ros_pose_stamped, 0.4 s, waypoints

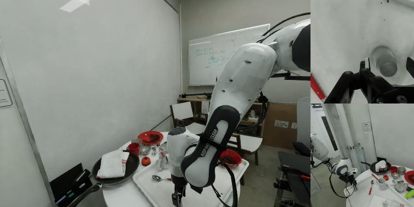R 572 152 84, -3 0 -100, -5 100 0, 58. Camera 405 559 647, 54 -81 -25, -84 -54 -6
pose: {position: {x: 0.5718, y: 0.1521, z: 0.0837}, orientation: {x: 0.025, y: -1.000, z: 0.001, w: 0.013}}
gripper: {position: 0.0577}

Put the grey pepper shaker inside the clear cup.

pose: {position: {x: 0.5846, y: 0.1542, z: 0.0736}, orientation: {x: 0.026, y: -1.000, z: 0.001, w: 0.000}}
gripper: {position: 0.0537}
